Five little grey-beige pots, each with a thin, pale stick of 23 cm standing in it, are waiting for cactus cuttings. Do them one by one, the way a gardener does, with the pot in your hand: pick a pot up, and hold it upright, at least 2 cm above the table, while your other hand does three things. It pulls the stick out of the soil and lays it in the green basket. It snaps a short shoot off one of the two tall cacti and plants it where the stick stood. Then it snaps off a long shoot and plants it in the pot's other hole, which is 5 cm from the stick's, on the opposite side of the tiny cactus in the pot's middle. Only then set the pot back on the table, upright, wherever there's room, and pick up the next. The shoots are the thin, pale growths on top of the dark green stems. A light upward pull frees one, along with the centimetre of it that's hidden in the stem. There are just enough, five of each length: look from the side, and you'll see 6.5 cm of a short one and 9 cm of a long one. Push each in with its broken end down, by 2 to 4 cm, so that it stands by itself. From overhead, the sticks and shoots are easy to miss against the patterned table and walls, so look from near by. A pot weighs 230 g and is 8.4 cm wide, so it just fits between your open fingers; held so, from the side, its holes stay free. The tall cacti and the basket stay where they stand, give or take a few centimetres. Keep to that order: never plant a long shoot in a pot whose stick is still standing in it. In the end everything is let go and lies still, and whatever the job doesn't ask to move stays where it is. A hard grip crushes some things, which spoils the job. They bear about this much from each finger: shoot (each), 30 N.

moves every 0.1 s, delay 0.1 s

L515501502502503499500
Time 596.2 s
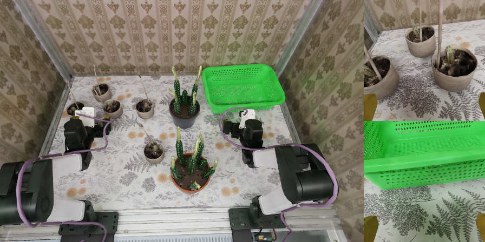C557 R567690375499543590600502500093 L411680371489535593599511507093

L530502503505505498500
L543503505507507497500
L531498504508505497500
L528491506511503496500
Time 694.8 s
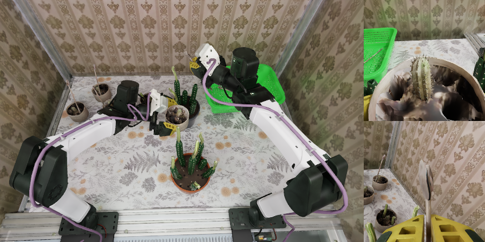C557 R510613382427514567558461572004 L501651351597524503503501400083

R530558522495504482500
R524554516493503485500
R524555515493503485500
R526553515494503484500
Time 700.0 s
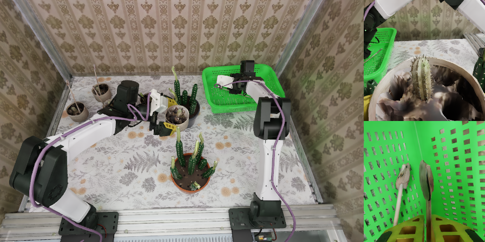C557 R565699437479572566511435575004 L501651351597524502502501400083

R498499498
R498497499
R498497499
R498497499
R498497499
R498497499
R498497499
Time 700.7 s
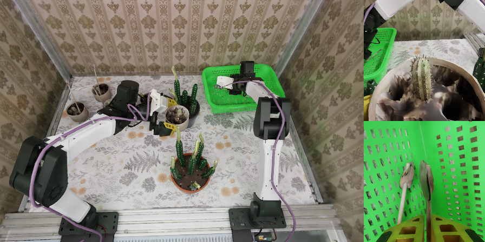C557 R565700437479573565510436576004 L501651351597524502502501400083

R498497500
R499496500
R499496500
R499496500500500500518
R499496500500500500518
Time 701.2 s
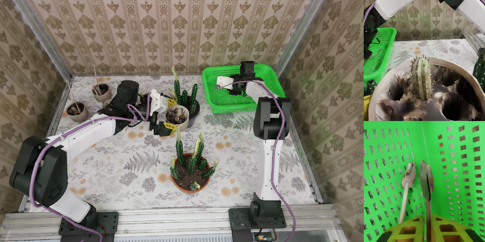C557 R565700436479574565510436576004 L501651351597524502502501400083

R500496501501500500512
R500495502
R500495502
R500495502
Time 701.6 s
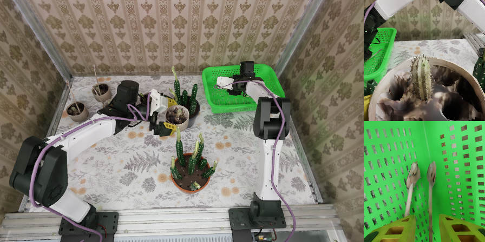C557 R565701436479574564510437577021 L501651351597524502502501400083

R501474498
R502453494
R501433491501500501500
R499415492503500502500
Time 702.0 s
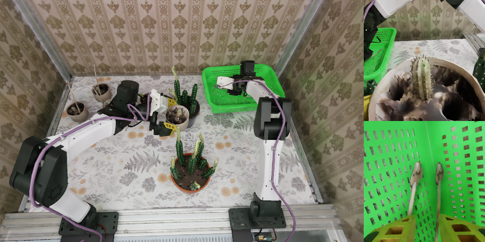C557 R565700435479575563510438578021 L501651351597524502502501400083

R499429496504500502500
R485441485502504508500
R472455473498507514500
R460460464495511520500
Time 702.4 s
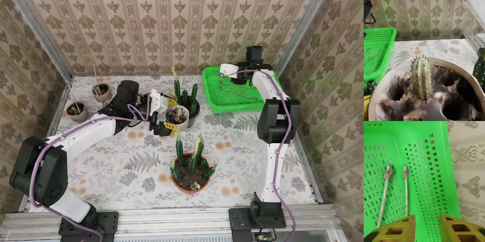C557 R565678434479572566512434575021 L501651351597524502502501400083

R450457461495512524500
R447455461496512526505
R450456461495513527505
R455458460495514528500
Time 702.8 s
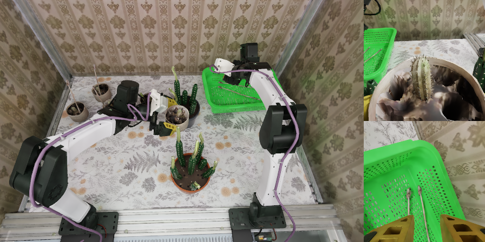C557 R553666422474571566530441575023 L501651351597524502502501400083

R457459459494514529500
R458461458494514529500
R459459458495513529500
R460466463495511527506
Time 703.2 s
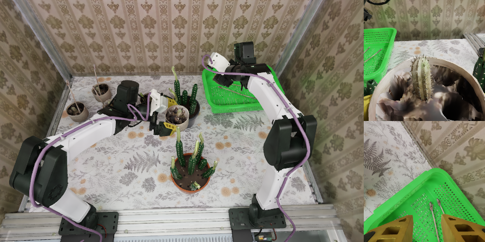C557 R539652407465566566555457572025 L501651351597524502502501400083

R461470470496510526506
R464476477496509523500
R462480482497508522500
R459479486499508522500
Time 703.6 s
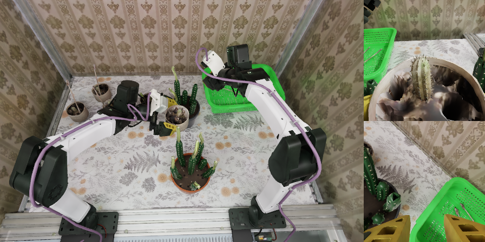C557 R528645396458563565568474568030 L501651351597524502502501400083

R460478488501507521500
R471479494502507516500
R478480498503507514509
R482482501504508513509
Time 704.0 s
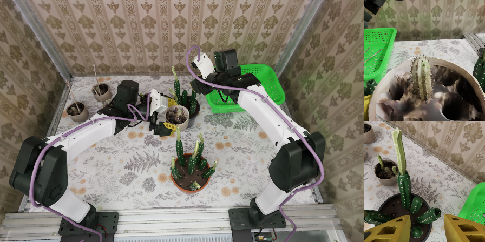C557 R516643390451560563573488568030 L501651351597524502502501400083

R482484500504507512505
R482484499505506511500
R486482501506505510500
R489481502506505508500
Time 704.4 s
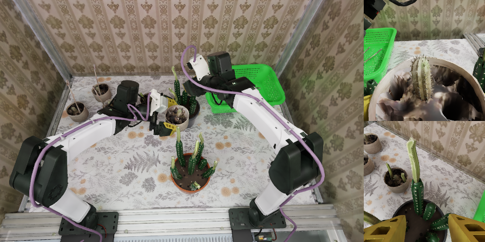C557 R511643388449557564576496565039 L501651351597524502502501400083

R490481503506505508500
R490482503506505507500
R490483502506504507500
R491484502506504507500
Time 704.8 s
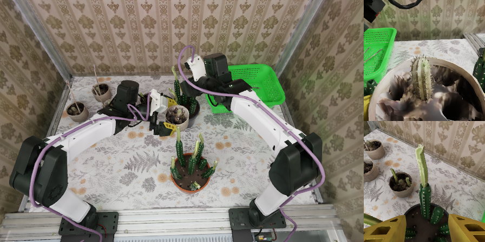C557 R507642387447555565578501563039 L501651351597524502502501400083

R495484503506504506500
R497483504506503505500
R498483504506503504500
R499483504506502504500
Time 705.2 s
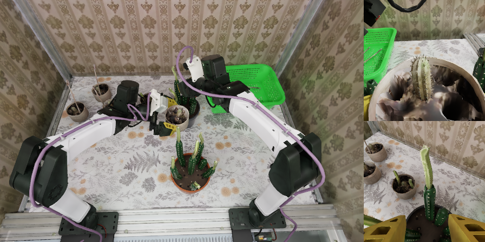C557 R506642386447554565579503562039 L501651351597524502502501400083

R499483504507502503500
R498483504507502503500
R499485504506502503500
R499490503504501502500
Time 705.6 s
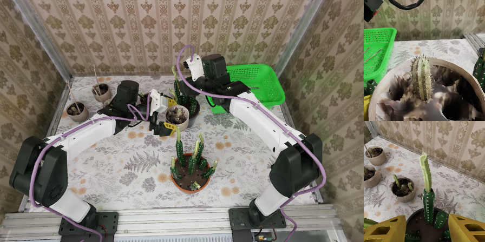C557 R505640387447551568579502561039 L501651351597524502502501400083

R500496502
hold
R500502500
R500502500
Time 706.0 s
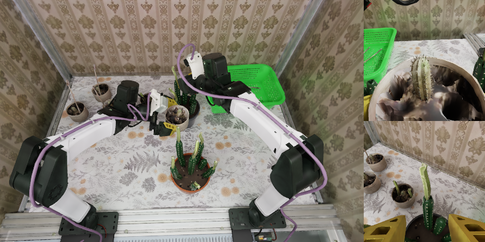C557 R505638388447548570580502560039 L501651351597524502502501400083

R500502500
R500502500
R500502500
R500502499
R500502500
R500502500
hold
R492503507498496500500
R485504515497492500500
R479504524497490500500
R477507526496488500500
R483512518495490499500
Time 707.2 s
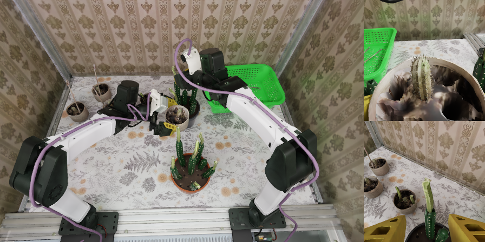C557 R501636392443546568577502563039 L501651351597524502502501400083

R489512515495494499500
R492510515496498499500
R493508516497499499500
R493509515497499499500
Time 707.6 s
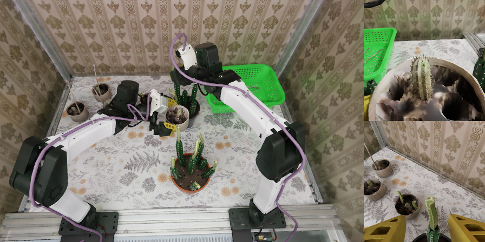C557 R497636396440547565575503566039 L501651351597524502502501400083

R493511512497499498500
R492510511497499498500
R492510511497499499500
R493510512497499499500
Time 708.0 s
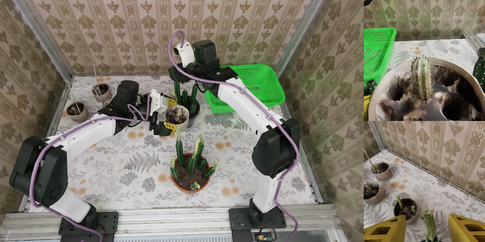C557 R495636399440546566575503566039 L501651351597524502502501400083

R493511510497498499500
R495512508496498498495
R496512505496499498495
R497512504496499498490
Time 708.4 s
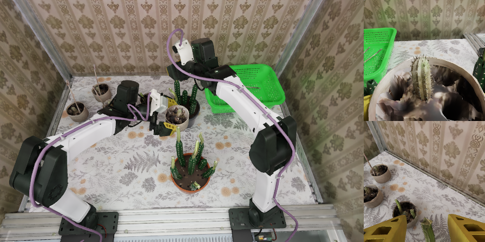C557 R494635401440545566575503566037 L501651351597524502502501400083

R497512504496499498490
R497512504497499498490
R497511503497499499490
R498509501498499499490
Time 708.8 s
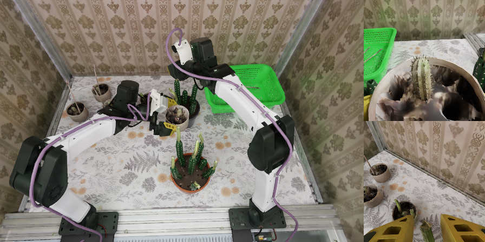C557 R494636402440546565575503566024 L501651351597524502502501400083

R499504500499499499490
R499499500500499500492
R499498500500499500495
R499498500
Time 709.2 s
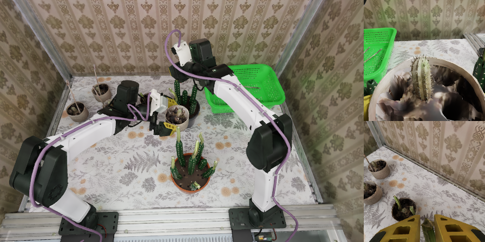C557 R494639402441549564575504566011 L501651351597524502502501400083

R499498499
R499497499
R499498499
R499498499
R499498500
R499498500
R499498500
R500498500
R499498500
R500498500
R500498500
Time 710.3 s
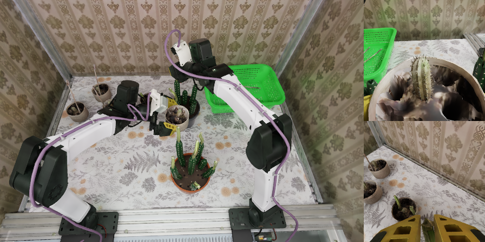C557 R494639402441549564575504566011 L501651351597524502502501400083

R499498500
R499498500
R500498500
R500498500
hold
R500494500
R500490500
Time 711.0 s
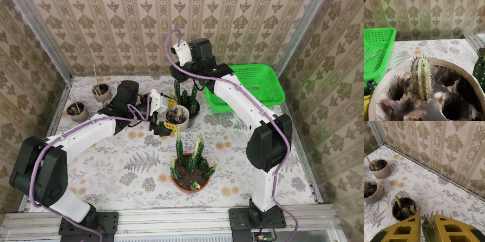C557 R493639402440549563574504567011 L501651351597524502502501400083

R500484500
R501483500
R503489500
R504497500496502497500
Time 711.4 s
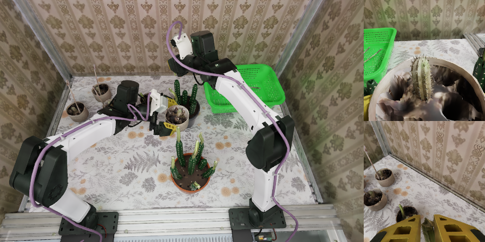C557 R492628402437544565573503568011 L501651351597524502502501400083

R505500495495501496500
R506497489495499496500
R507501476497495497500
R507506464499491498500
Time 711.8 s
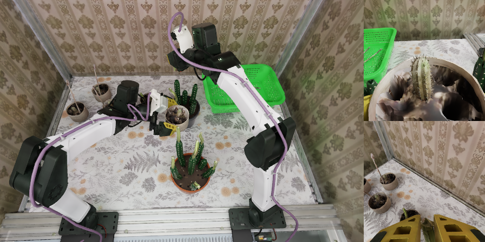C557 R492622401436543563571504570011 L501651351597524502502501400083

R509507457501490499500
R508492453507488502500
R507478453512487505500
R506478456512488505500
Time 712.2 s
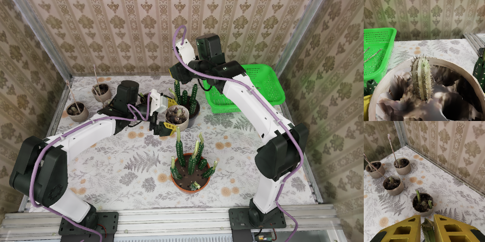C557 R494628388430547553563507578011 L501651351597524502502501400083

R505482456512487505500
R505487456511487505500
R505493457509487505500
R506493459508488505500
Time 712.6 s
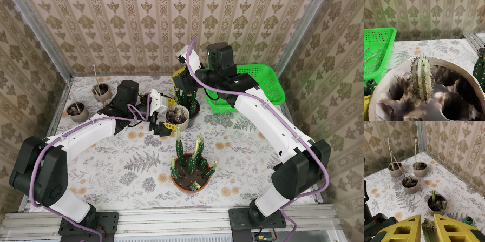C557 R495624374420539545551504586011 L501651351597524502502501400083

R506494463508490504500
R506496468508491504500
R506498473507493503500
R505499480505495502500
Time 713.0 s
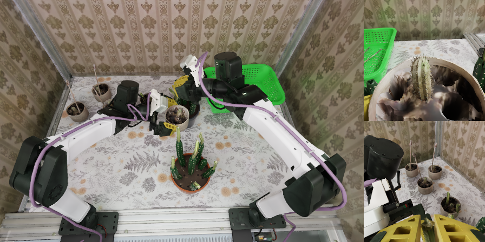C557 R496623364414533538541503591011 L501651351597524502502501400083

R505504487504498501500
R506509492504500501500
R506513494
R506512495503501500500
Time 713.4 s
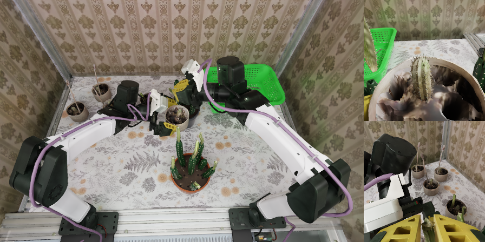C557 R496623360411530533536502593011 L501651351597524502502501400083

R506509496503501500500
R506508495504501500500
R507508495503502500500
R507506496503502500500
